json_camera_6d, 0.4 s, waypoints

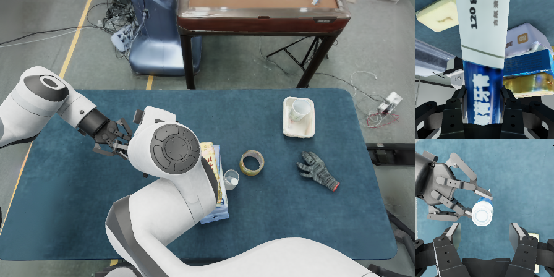R -187 37 594, -44 7 90, 88 25 41, 55. L -250 38 703, 71 64 29, 56 -76 33, 33. Camera 875, 0 -40 -92
{"right": {"position": [-0.187, 0.037, 0.594], "rotation": [0.194, -0.966, 0.171, 0.877, 0.249, 0.411], "gripper": 0.055}, "left": {"position": [-0.250, 0.038, 0.703], "rotation": [-0.431, 0.070, 0.900, 0.557, -0.763, 0.327], "gripper": 0.033}}

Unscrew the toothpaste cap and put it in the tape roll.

{"right": {"position": [-0.208, 0.035, 0.632], "rotation": [0.194, -0.966, 0.172, 0.880, 0.249, 0.406], "gripper": 0.055}, "left": {"position": [-0.249, 0.038, 0.703], "rotation": [-0.434, 0.074, 0.898, 0.556, -0.762, 0.331], "gripper": 0.000}}
